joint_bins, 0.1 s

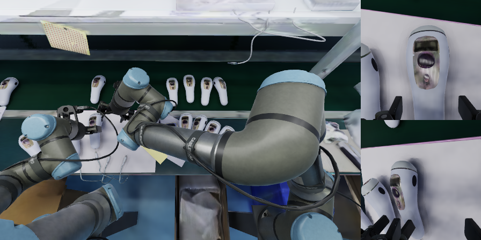R joints -28 -130 -82 -28 108 65, 436 314 113, -2 56 -83, 1 -83 -56, 77. L joints -59 -77 -152 -21 83 19, 387 420 72, 38 7 -92, 17 -99 0, 71. Camera 77 4 757, 48 -1 -88, 0 -100 1

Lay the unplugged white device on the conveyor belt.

128 128 128 128 128 127 226 128 122 128 134 127 128 207
